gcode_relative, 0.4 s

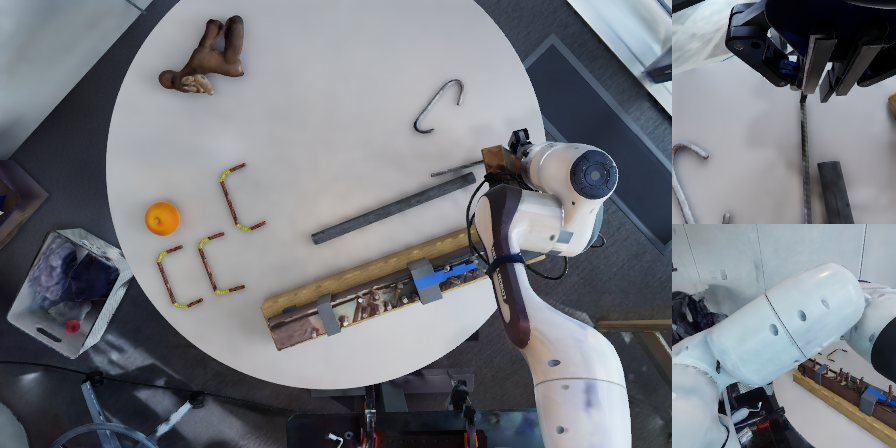R 761 -128 57, 6 0 -100, -96 -27 -5, 21. Camera 757 231 1100, -13 1 -99, 1 -100 -1

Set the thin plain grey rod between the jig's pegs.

G91 G1 X2.8 Y-6.5 Z-18.2 A0.0 B0.0 C0.0 S21.2
